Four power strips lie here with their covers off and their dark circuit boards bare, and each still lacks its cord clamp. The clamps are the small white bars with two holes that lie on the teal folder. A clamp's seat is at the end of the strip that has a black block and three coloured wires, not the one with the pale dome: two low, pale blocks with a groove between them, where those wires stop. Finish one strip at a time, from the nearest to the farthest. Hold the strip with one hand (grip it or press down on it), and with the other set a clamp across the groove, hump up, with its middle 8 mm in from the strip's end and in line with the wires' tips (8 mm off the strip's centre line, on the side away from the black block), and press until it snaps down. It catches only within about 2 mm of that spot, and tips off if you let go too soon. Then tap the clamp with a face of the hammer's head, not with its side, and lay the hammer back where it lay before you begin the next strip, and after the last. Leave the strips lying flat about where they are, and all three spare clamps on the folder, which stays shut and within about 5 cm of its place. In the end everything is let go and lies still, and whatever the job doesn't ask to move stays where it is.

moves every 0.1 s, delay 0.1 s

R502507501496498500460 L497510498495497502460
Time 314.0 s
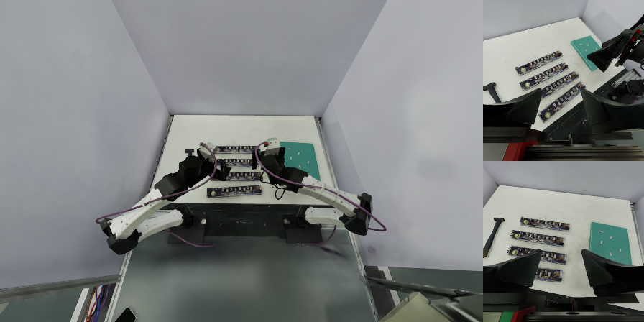C560 R528678360486535593599500515086 L480670345557536574582485445086

R504513502493496500460 L494520496489494504460
R516526510486496501460 L493538492480489509460
R528537517481497501479 L494550488472486512460
R543548526476500500484 L497559484465483516464
R550553530474500500494 L497560482462481517480
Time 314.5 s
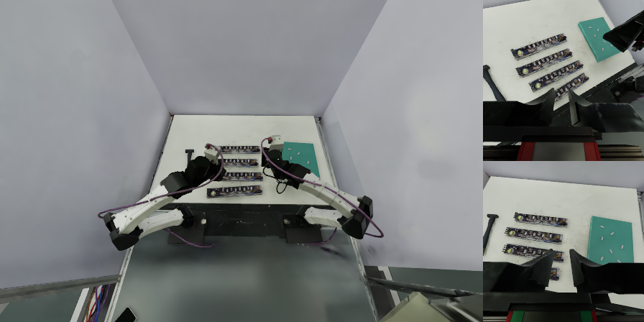C560 R535684365487546588599504512030 L479683343546556569588484455017

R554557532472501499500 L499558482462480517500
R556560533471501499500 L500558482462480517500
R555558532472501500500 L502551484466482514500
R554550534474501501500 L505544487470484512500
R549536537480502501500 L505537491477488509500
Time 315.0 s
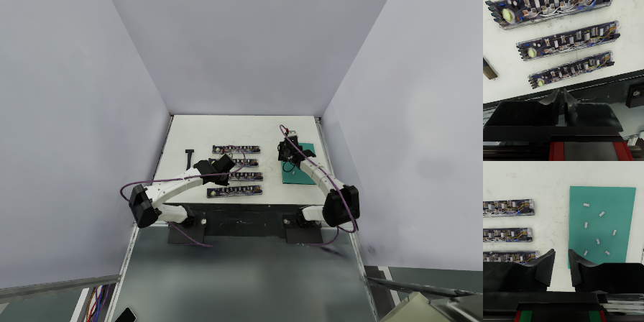C560 R562709379500576565600505495027 L480710338513591538598494480005

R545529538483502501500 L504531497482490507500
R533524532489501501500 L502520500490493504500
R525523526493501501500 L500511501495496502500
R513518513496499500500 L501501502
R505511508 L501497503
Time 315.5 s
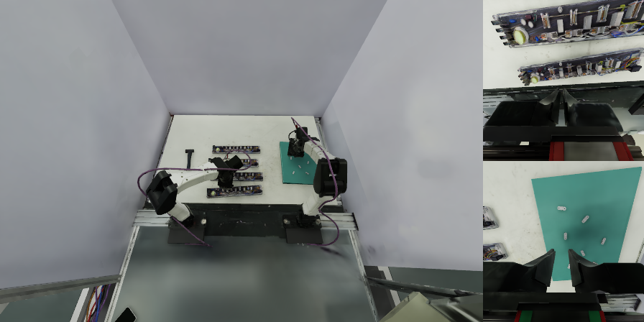C560 R579725390503589546599504486027 L480723335500598521599502490005

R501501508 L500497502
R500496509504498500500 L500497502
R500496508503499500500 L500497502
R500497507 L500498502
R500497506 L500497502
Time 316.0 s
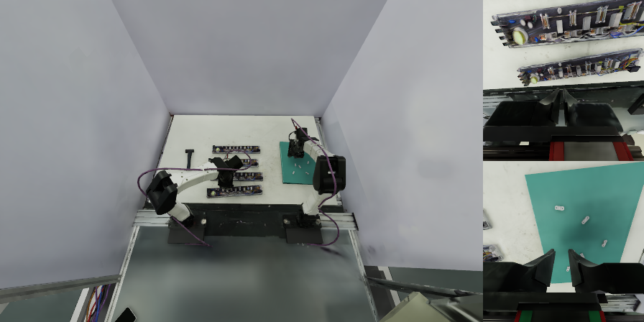C560 R579727390503590544599503486027 L481723336500598521599502490005

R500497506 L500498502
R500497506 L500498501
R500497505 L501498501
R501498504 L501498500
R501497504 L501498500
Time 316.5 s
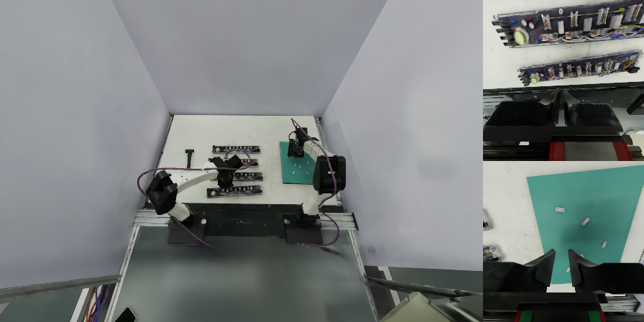C560 R579727391503589545599504487027 L480723336500598521600502491005

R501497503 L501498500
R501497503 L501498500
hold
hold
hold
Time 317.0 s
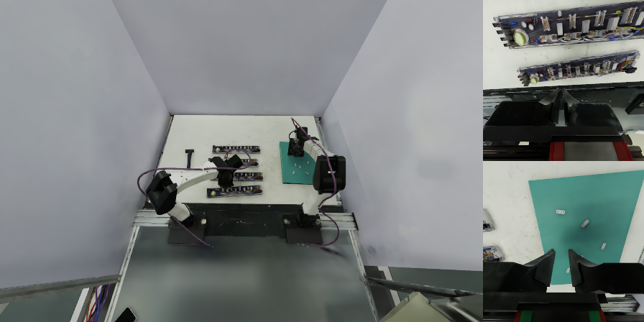C560 R579726392503589546599504487027 L481722336501598521600501491005

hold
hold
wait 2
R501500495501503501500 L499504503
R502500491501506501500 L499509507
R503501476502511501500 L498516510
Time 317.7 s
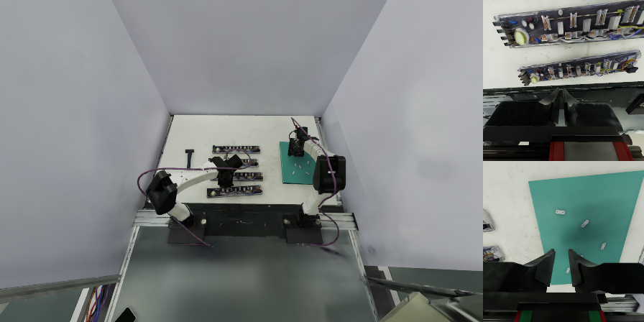C560 R580726392503588547599504487027 L481722336501598521600501491005

R504501460502515502500 L498523512
R505499447503518502500 L498527510
R506495448505519501500 L497530506500503500500
R505496456505517501500 L497527502500503500500
R505500462503514500500 L498523502500503500500
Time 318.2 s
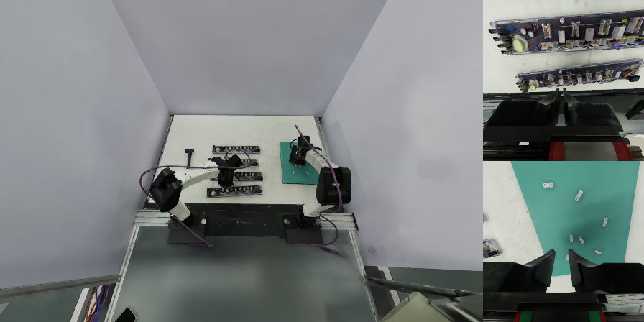C560 R580727377507588547596507473027 L480728339500598521600501493005

R503503472501510500500 L498519501
R503504478500507499500 L497517500499502501500
R502504485500505499500 L494517498498502502500
R502504488500504499500 L492516496498502503500
R502504490499503499500 L491516495498502503500
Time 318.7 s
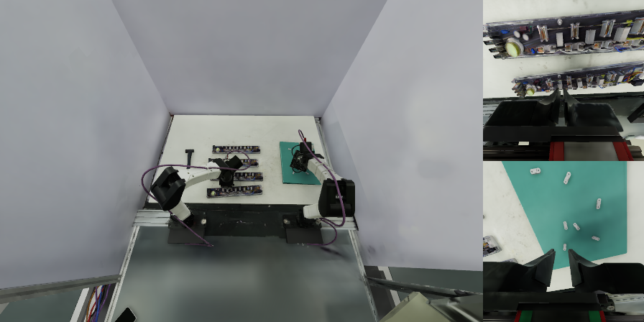C560 R581726370510587549593508465027 L481731340501598521600501492005

R502504491499503499500 L489516494497502504500
R502504492500503499500 L491515495498502503500
R501504492500503499500 L492513496498502503500
R501503493 L492512497498502502500
R501501497 L493511498499502502500
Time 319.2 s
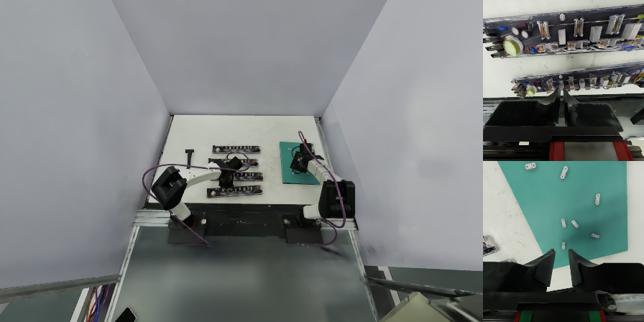C560 R581727368511587548593508463027 L480733339500598520600502492005

L493511498499502502500
L493511497499502502500
L494509497499502502500
L496505499
L498503500
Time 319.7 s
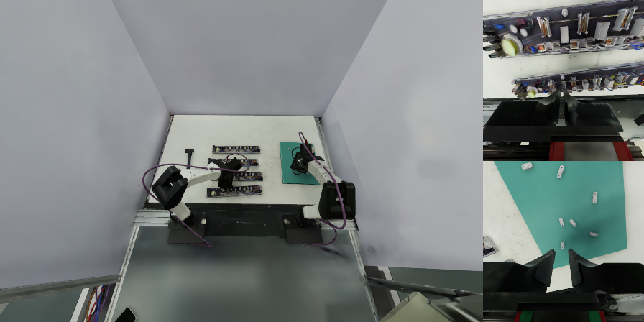C560 R582727368513587548592507462027 L479735338499598519600503491005

L498503500
L498503500
L498503500
R500503500495499500500 L498503500
R500506501491499500500 L498503500
R500511501487500500500 L498503500
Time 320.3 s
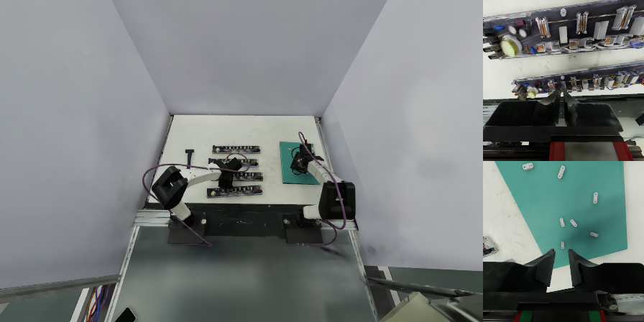C560 R582727368513587548592507462027 L479735338499598518599503489005

R500514502485500500500 L498503500
R500515500488500500500 L498503500
R501515498492500500500 L498503500
R501514498495500500500 L498503500
R501513499497500500500 L498503500
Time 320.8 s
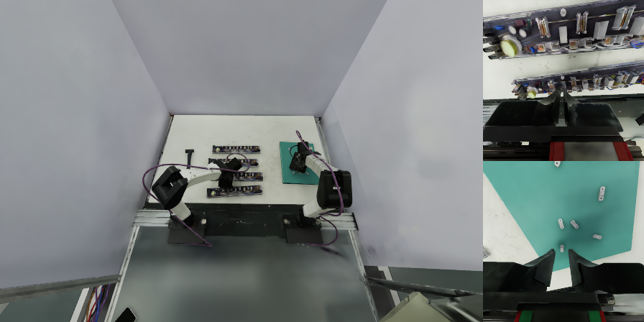C560 R582732368513592537592503462027 L479735338499598518599503489005

R501514499497500500500 L498503500
R501516498497500500500 L498503500
R501513498497500500500 L498503500
R501510499 L498503500
R501507499 L498503500
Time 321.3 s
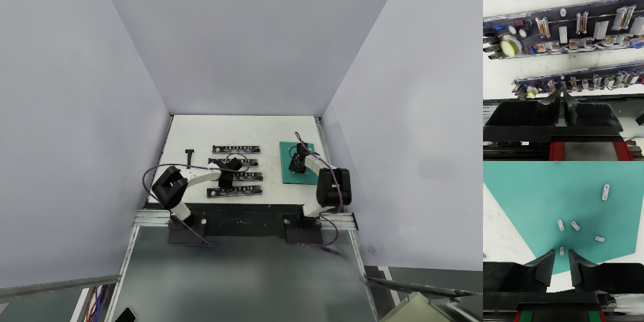C560 R582735368513592537592503462027 L479735338499598518599503489005

R501506498 L498503500
R501506497 L498503500
R501506497497500500500 L498503500
R501506497 L498503500
R501504498 L498503500
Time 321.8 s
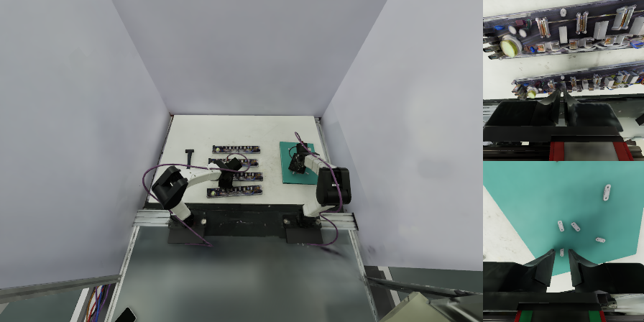C560 R582736369513592536592502462027 L479735338499598518599503489005

R500502498 L498503500
R500502498 L498503500
R500502498 L498503500
R500502498 L498503500
R500503498498500500473 L498503500
R500503497498500500473 L498503500
R501503496498500500483 L498503500
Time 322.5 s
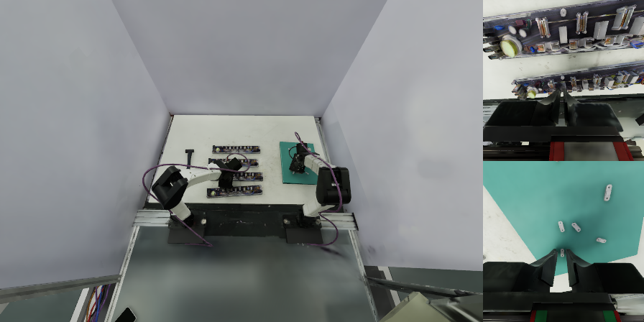C560 R581736369512592536592503462012 L479735338499598518599503489005

R502503495497500499494 L498503500
R502503495497500499494 L498503500
R501503495497500499494 L498503500
R502498490495500499494 L498503500
R502493485493500499494 L498503500
R494477482494500499494 L498503500
R486462483496499499494 L498503500
R462459482503494499494 L498503500
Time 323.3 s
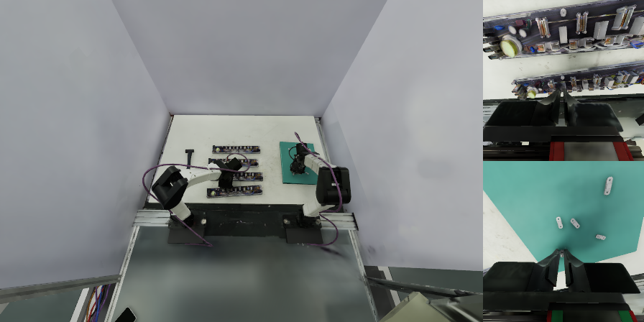C560 R581736366512594531592501462006 L479735338499598518599503489005

R441460483509490500494 L498503500
R427469475511487501494 L498503500
R424480468508487501494 L498503500
R429488463506488501494 L498503500
R431490466506488500494 L498503500
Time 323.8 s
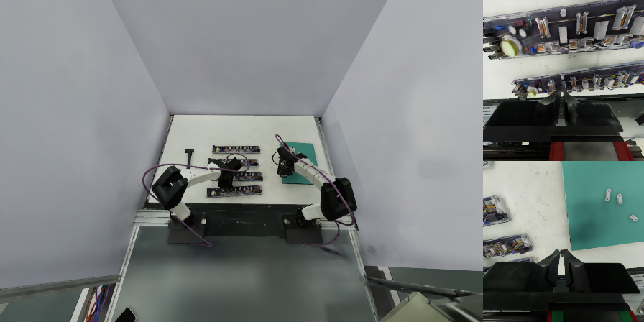C560 R555726358504591540598503483006 L479735338499598518599503489005

R437490471507489501494 L498503500
R441490477508490503494 L498503500
R457499488506494503494 L498503500
R468507497506496503494 L498503500
R482508504505500503494 L498503500
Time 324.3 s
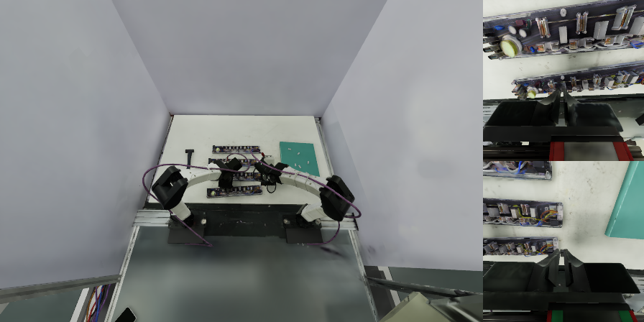C560 R532727345496590543600502504006 L479735338499598518599503489005

R492507504504501502494 L498503500
R497503502503501501494 L498503500
R499499502503501501494 L498503500
R498496503503501502494 L498503500
R498496503503501502494 L498503500
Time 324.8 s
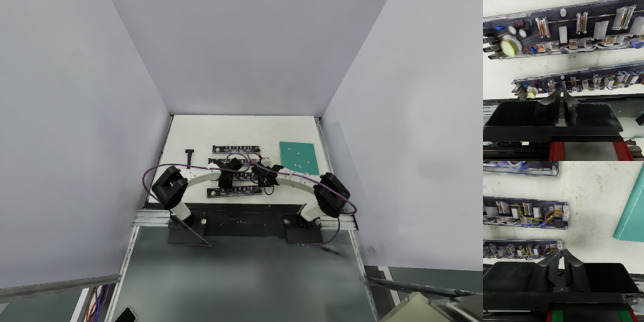C560 R530731345496590544600502505006 L479735338499598518599503489005

R498496502503501501494 L498503500
R499496502503501501494 L498503500
R499496502 L498503500
R499496501 L498503500
R499496501 L498503500
